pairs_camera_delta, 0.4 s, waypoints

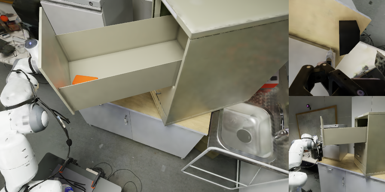R -622 -182 1237, -4 26 96, -100 6 -6, 79. Camera 1115, 2 -56 -83

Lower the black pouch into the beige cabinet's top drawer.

position x=-5 y=+25 z=+92 rotation rx=-0.5 ry=-0.2 rz=-0.2 grip=-1
